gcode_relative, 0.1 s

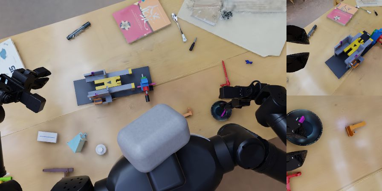R 158 -370 37, 12 32 -94, 94 -34 0, 26. L 465 270 265, 22 -45 -87, -55 68 -49, 18. Camera 96 24 1403, 15 -6 -99, -35 -94 0

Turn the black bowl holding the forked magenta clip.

T1 G91 G1 X0.0 Y0.0 Z0.0 A0.0 B0.0 C0.0 S26.4
T2 G91 G1 X0.0 Y0.0 Z0.0 A0.0 B0.0 C0.0 S19.6
